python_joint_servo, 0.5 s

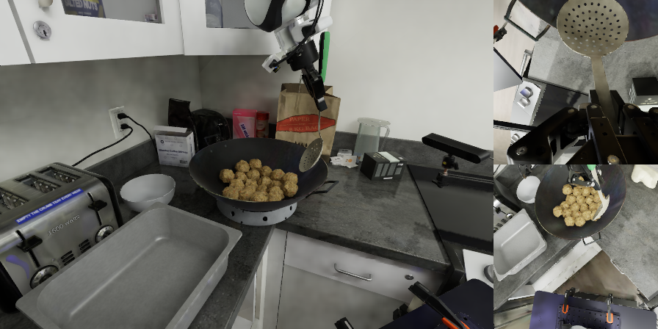R joints 40 17 -46 -100 -13 99 112, 552 -114 338, -26 -38 -89, 88 -46 -6, 18. Camera 47 362 492, 80 -39 -46, -44 -90 1
arm.servo_j([0.697, 0.296, -0.809, -1.746, -0.225, 1.722, 1.961])
arm.gripper.move(0.018)

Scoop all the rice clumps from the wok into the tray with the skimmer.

arm.servo_j([0.664, 0.299, -0.793, -1.761, -0.306, 1.786, 2.048])
arm.gripper.move(0.000)
